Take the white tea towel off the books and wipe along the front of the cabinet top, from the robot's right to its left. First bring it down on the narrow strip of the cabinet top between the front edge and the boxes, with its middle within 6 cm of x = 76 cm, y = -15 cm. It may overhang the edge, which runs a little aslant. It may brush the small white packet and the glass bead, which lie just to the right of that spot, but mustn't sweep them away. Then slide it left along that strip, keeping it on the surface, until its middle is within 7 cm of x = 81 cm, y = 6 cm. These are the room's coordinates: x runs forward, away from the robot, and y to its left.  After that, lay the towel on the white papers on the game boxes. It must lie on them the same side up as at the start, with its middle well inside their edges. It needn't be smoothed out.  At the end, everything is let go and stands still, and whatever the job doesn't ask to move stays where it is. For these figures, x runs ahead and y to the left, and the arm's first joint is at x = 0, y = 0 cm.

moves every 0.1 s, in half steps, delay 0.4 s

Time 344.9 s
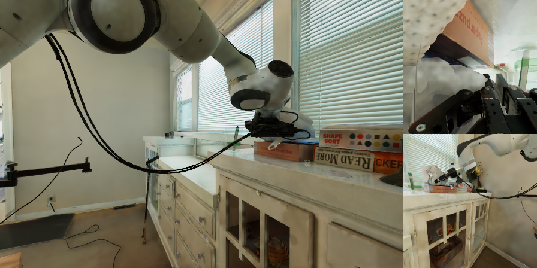C501 R556507454507553584400499509012e455452334

R525364416496520500490
R525368400494520501490
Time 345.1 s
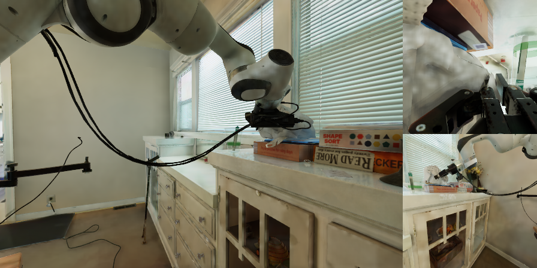C501 R556499454508553584400499510012e453449334

R526372379492522502490
R528376365492524502490
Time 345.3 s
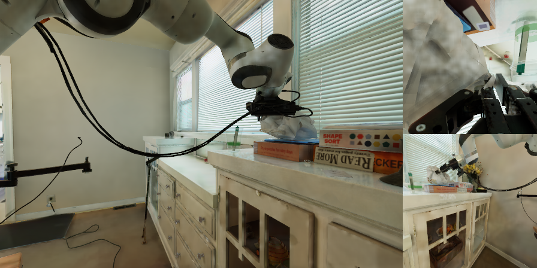C501 R558489451511553584401500513012e451446333

R534382346491528505490
R538392335491528505490
